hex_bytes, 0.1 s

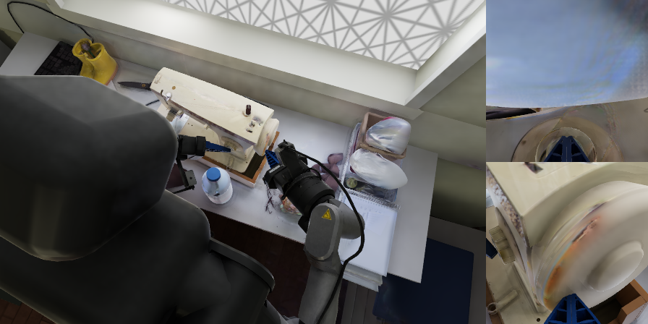R 72 746 258, -47 51 72, 84 -2 55, 0. L -49 788 286, 93 38 2, -37 91 18, 0. Camera 962, 0 95 30, 100 0 0

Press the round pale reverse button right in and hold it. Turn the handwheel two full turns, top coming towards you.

7AB85D876800800800FFF800800800800800800FFF
